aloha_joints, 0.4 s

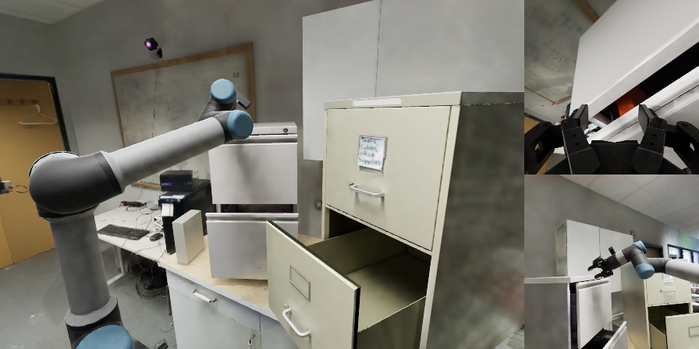R joints -198 -90 75 -128 -42 14, 644 125 694, 73 55 -40, 21 -75 -63, 58. Camera -200 -565 749, 82 52 -24, 53 -85 -4
[-3.454, -1.563, 1.314, -2.240, -0.732, 0.247, 0.68]

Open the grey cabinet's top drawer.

[-3.265, -1.284, 0.683, -1.546, -1.172, -0.389, 0.68]
